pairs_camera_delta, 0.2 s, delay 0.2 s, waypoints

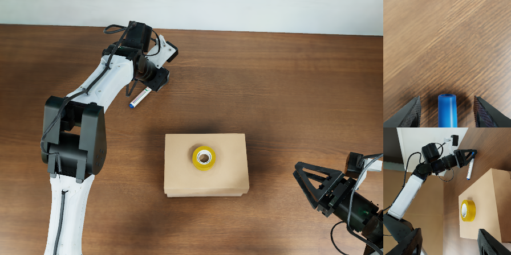R 216 88 621, -70 -56 45, 24 41 88, 48. L -95 -151 935, 29 1 96, 77 59 -24, 44. Camera 811, 2 -40 -91

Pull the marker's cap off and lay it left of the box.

R: position x=+0 y=+1 z=+1 rotation rx=-0.2 ry=+0.1 rz=+0.1 grip=-1 | L: position x=-2 y=+0 z=+1 rotation rx=-0.3 ry=-0.8 rz=-1.1 grip=-5
